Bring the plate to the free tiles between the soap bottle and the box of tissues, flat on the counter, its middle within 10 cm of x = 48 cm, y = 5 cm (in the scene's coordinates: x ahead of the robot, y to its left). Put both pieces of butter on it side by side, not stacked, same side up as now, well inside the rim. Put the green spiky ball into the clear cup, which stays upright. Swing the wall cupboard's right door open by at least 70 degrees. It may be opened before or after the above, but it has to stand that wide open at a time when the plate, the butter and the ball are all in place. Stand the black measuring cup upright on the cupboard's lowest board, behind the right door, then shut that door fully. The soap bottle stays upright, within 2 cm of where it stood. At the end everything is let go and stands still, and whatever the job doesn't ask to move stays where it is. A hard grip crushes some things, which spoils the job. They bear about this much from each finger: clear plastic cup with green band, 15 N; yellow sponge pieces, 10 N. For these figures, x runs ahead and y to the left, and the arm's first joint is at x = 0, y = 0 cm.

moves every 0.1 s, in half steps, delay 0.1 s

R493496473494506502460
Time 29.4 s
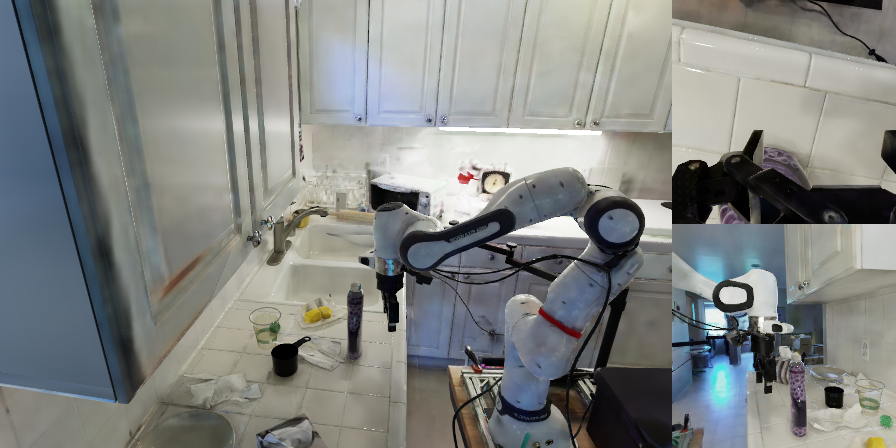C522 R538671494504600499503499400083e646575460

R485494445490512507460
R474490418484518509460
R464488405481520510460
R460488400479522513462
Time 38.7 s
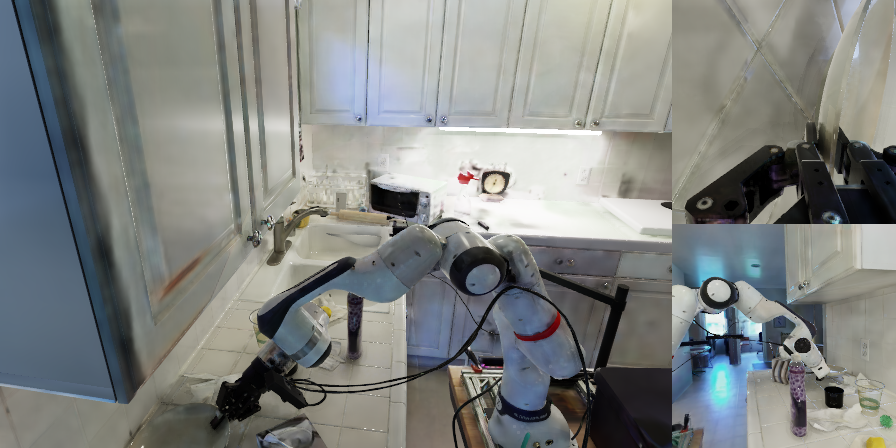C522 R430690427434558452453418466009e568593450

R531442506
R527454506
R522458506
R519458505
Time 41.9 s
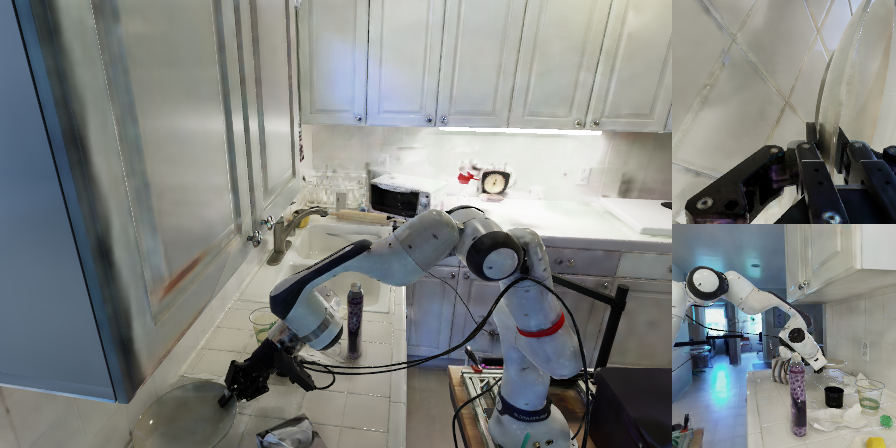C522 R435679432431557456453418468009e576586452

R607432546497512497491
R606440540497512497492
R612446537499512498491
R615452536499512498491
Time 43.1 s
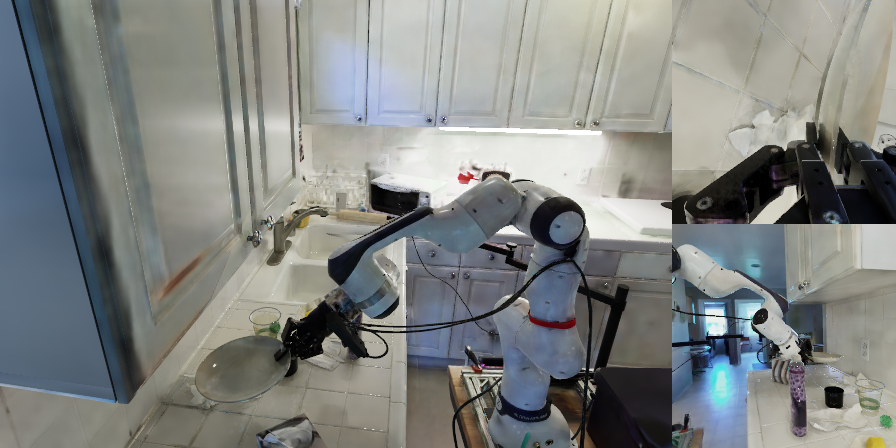C522 R466663450424558473445419481009e610572460

R615480520502510504491
R595482514502506504491
R599486514502502506491
R603492517502500506491
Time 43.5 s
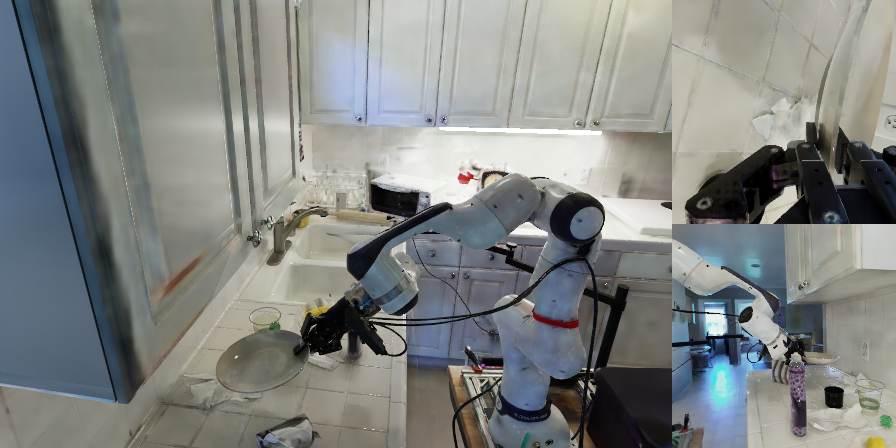C522 R476662453423559477443419485009e620571462

R612500522503500507491
R592496517503498507491
R591504520503492507492
R592512522503486507491
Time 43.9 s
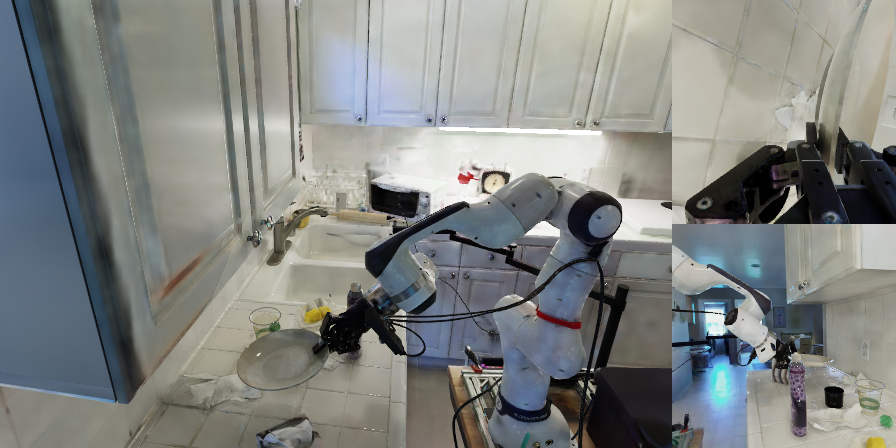C522 R488664456422559479443419486009e630572464

R598524526501482508491
R580516518501482508492
R574526516499474509491
R571534513498466512491
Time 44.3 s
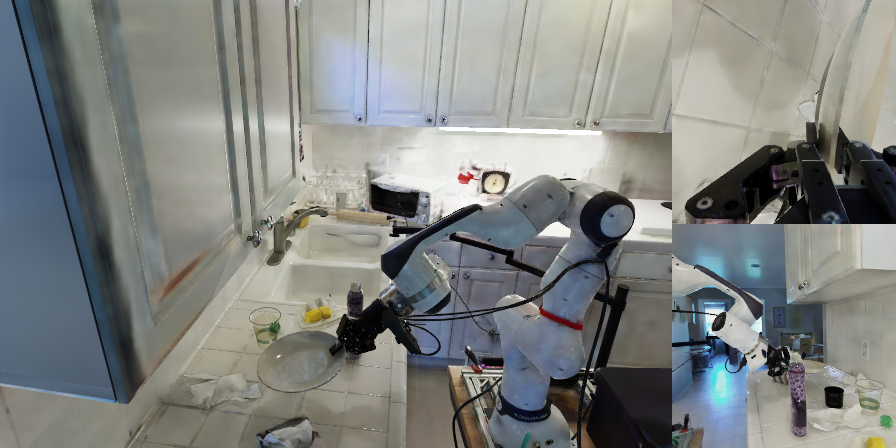C522 R499669461424560476443420482009e639574467

R571544513498462510491
R569558514498458510491
R563566510498456510491
R552560504498460510491
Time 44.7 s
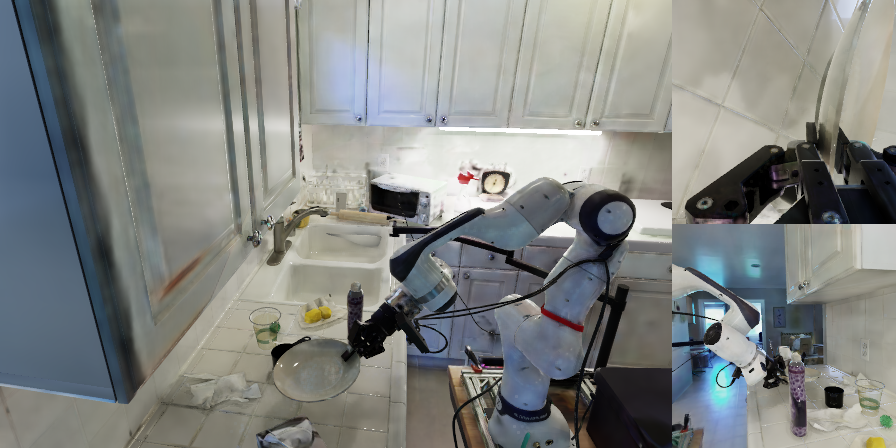C522 R506677464428559464447419474009e642575470

R538564501497466508491
R525564498498472505491
R517560495500476504492
R512554497500480504492
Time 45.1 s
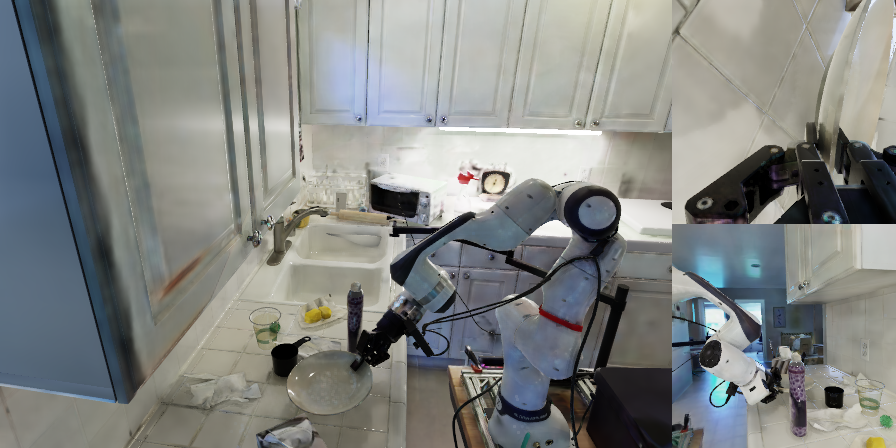C522 R512688465433558452453418467009e637574471

R504538498500484504491
R499528498498488505491
R497520497499490507491
R498516494497492508491
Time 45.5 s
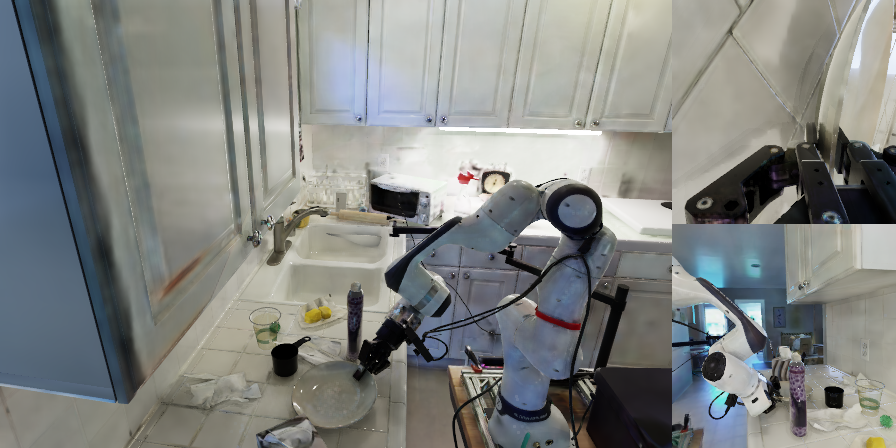C522 R513695466437559450453419464009e629572471

R498512494497496508491
R495510493495498509491
R497514493497498508491
R499516494496496506491
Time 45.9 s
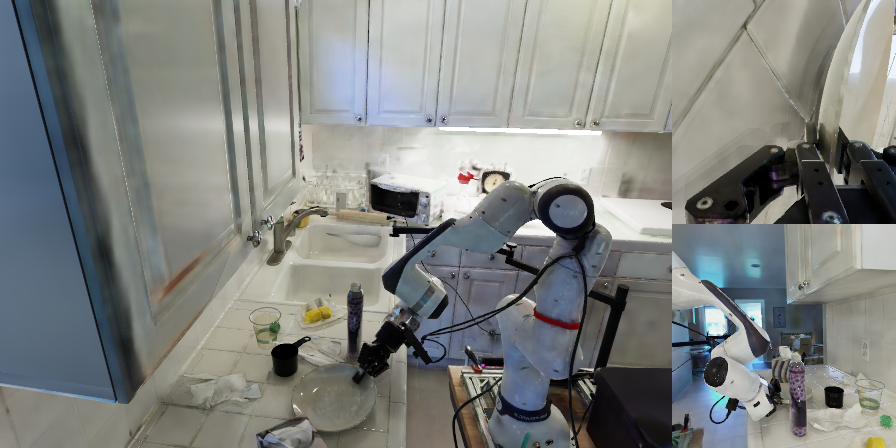C522 R513696466436558449455419464009e626572471

R501514493498496505514
R502512495499498503511
R504512494499498503511
R505510491
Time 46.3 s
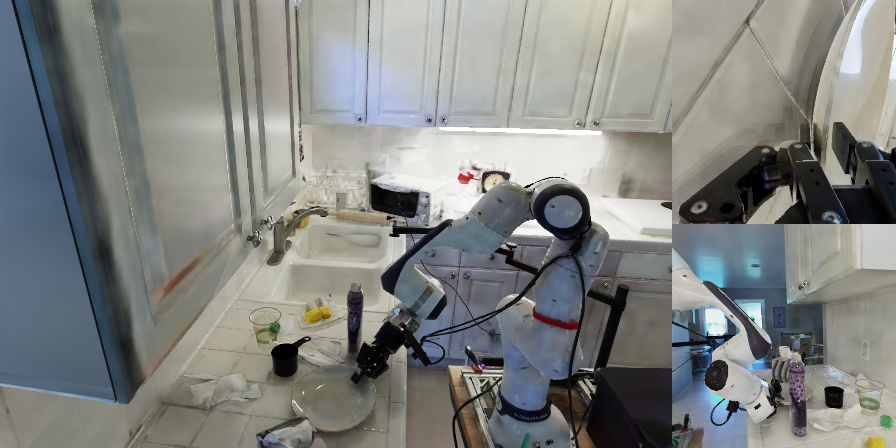C522 R512697466436557448455418465019e624572471

R505510491
R505508491
R505508491
R506506493
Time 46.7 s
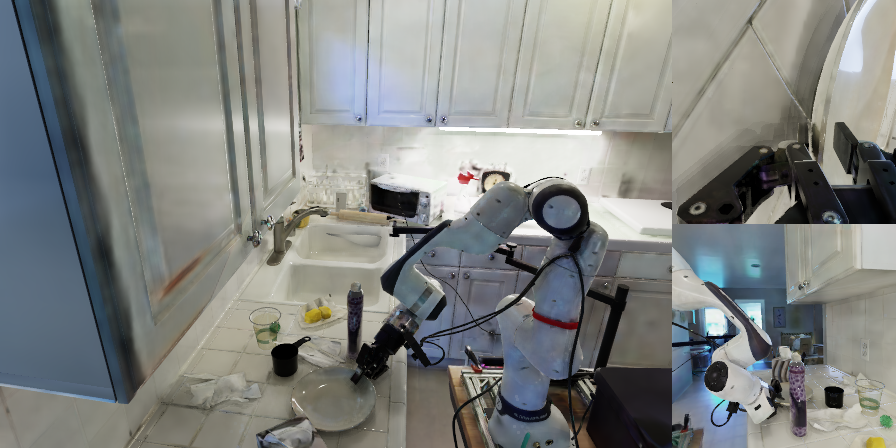C522 R512697466436557448456418464020e623572470

R507504495
R506504498
R506504499
R506504499
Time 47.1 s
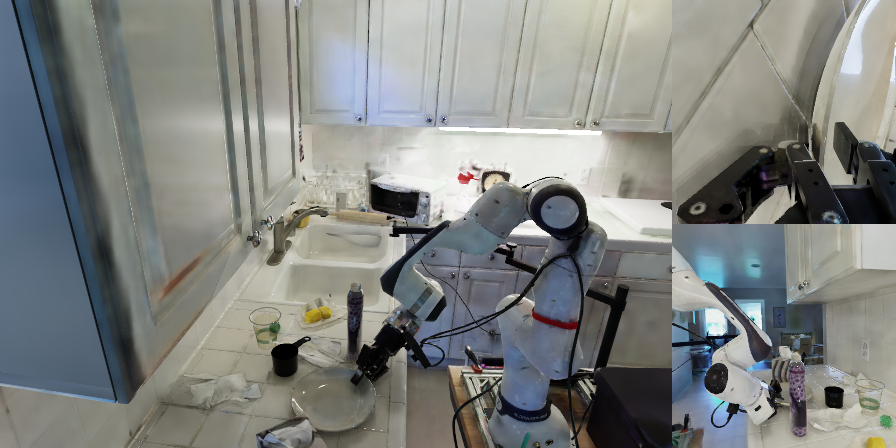C522 R512698465436556447457417464020e623572470

R506504499
R504502500
hold
hold
hold
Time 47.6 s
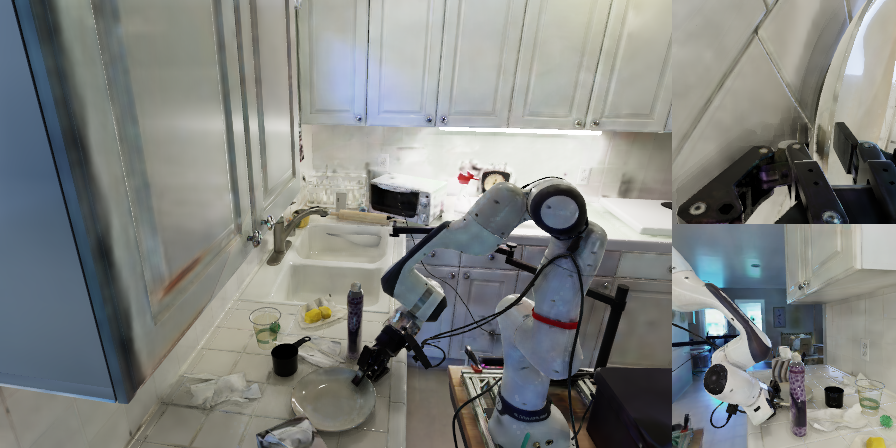C522 R513698465436556447457417465020e623572470

R514488513
R528476525
R546460541503498501500
R561446550503496503500
R563438560506490508500
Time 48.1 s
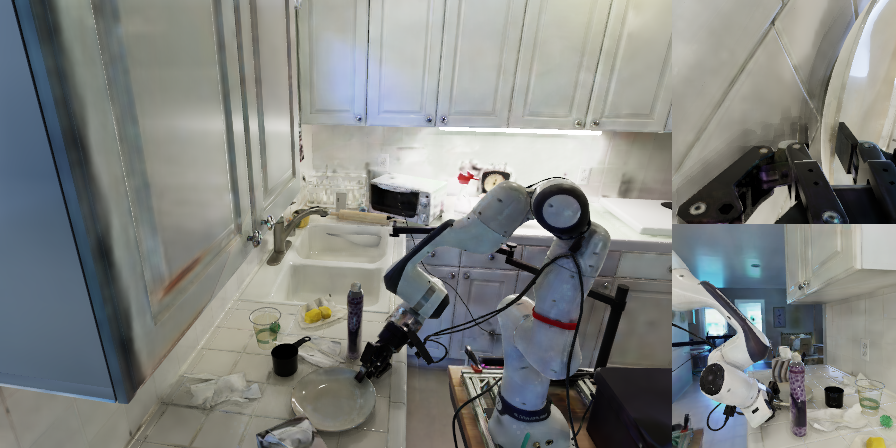C522 R516697469437557448457418462020e627572471

R561440566509486511500
R558446569512482512500
R552454571515478511534
R547460574520474511534
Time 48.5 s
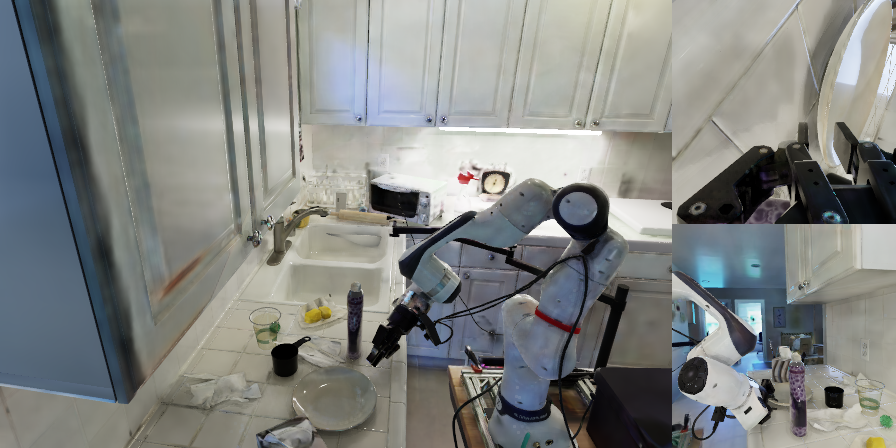C522 R524691480438557446465418454022e639574470

R533466568519476509531
R528468575524472510522
R526472582528468510513
R519478570522472506500
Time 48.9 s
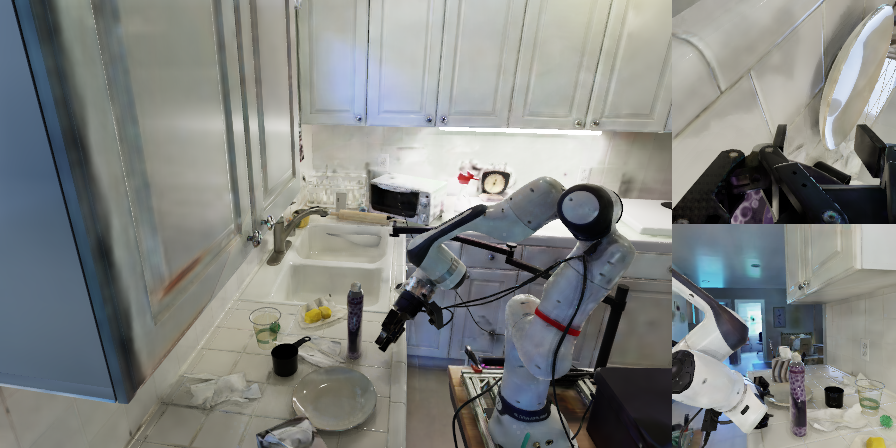C522 R530686490441558444476421443053e643575469

R516482578526470504500
R516486584529464503500
R514488594533460501500
R511488602535458500500
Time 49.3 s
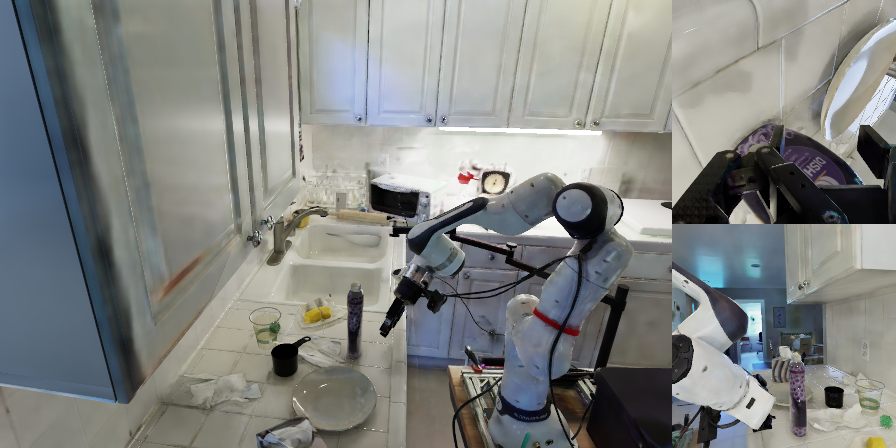C522 R534682502446562443492429430055e641574470

R503490603537456495500
R495490600538454492500
R483492594539454490500
R476492591540454487500
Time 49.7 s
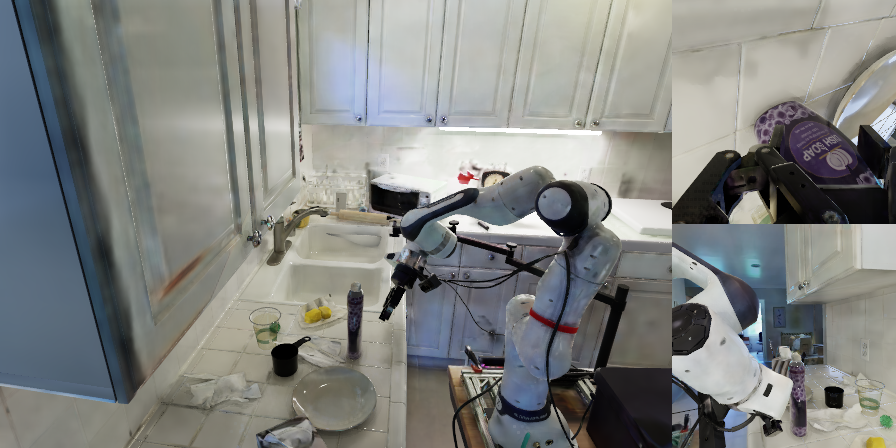C522 R535679515456571445509443418055e633573473

R469494585539456485500
R464494583540456483500
R455496578540456483500
R448496577540456483500
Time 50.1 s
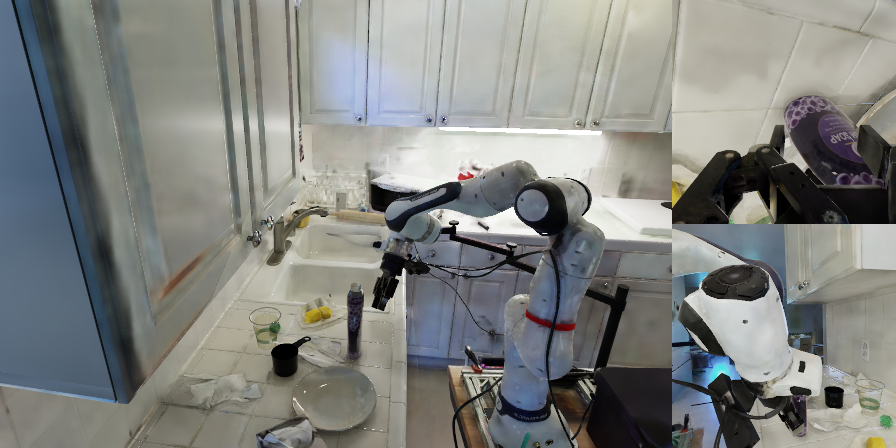C522 R531677524467581451522456413055e623573474

R437498570540456481500
R431498567540456481500
R420502562542456480500
R413504561542458482500
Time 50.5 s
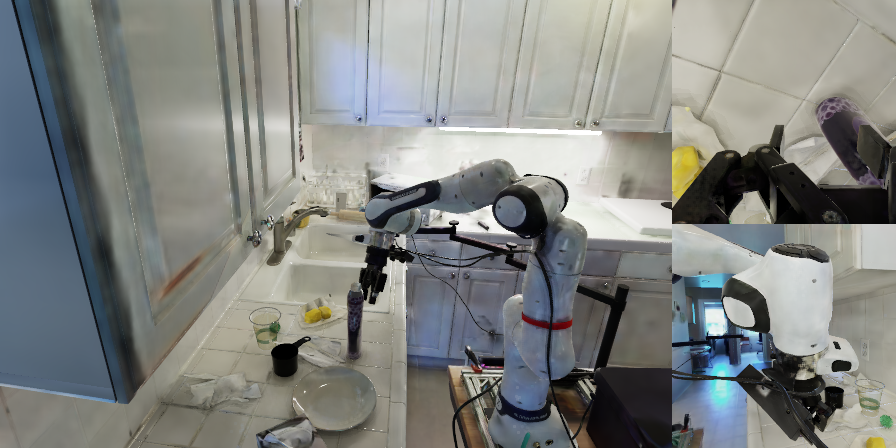C522 R522677534482591463540472413055e609574475

R404506556540458483500
R399508554539458485500
R419508545532468489500
R416512542531470491500
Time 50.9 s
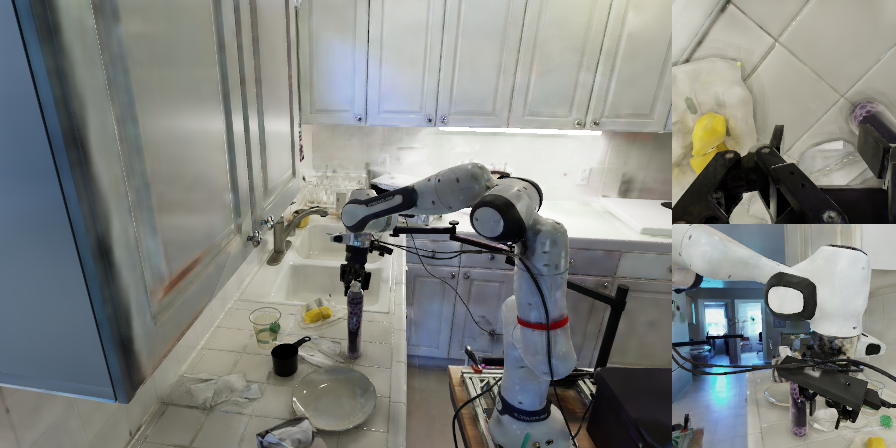C522 R511678539493597475555483419055e596577474

R409512541532468493500
R412508538530472494500
R406510534528472495500
R406512529527472497500
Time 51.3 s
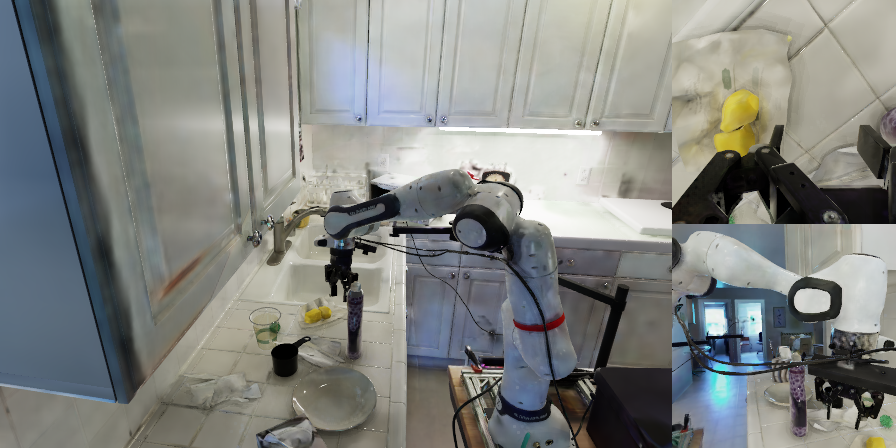C522 R502679542498599483565489424055e587580474

R410512528525474498500
R418512526523478499500
R436506523519484498500
R443504520517486499500
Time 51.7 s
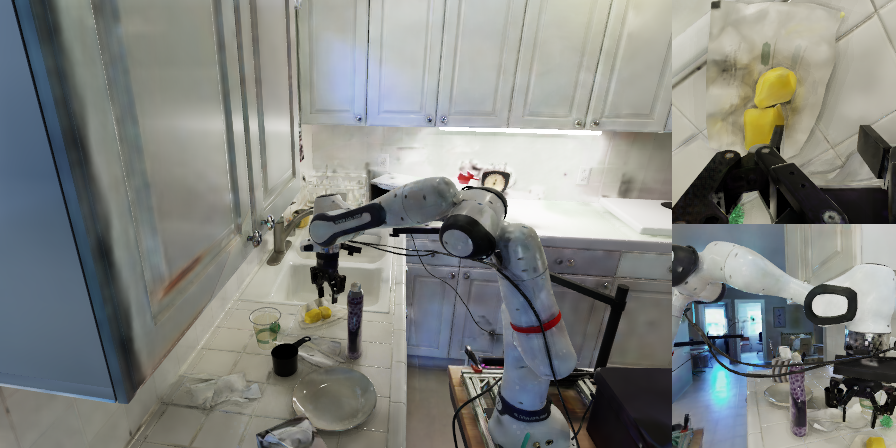C522 R492682544500600491573494432055e579584473

R449500517515488500500
R451500517515488500500
R452500514513490501500
R453500513513490501500
